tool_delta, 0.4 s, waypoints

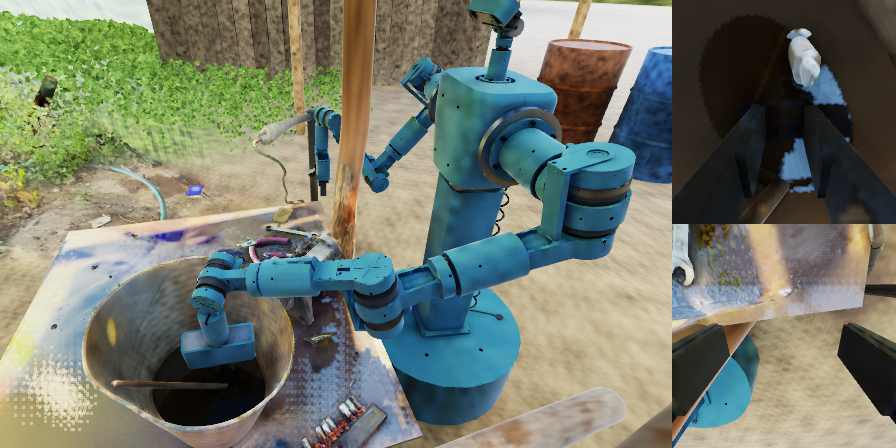R -55 703 1282, -1 100 1, -12 -1 99, 72. L -261 765 519, -11 97 21, 97 6 24, 24. Camera 835, 0 56 83, 100 0 0

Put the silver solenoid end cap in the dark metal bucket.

R500500500 L500503489500500499499
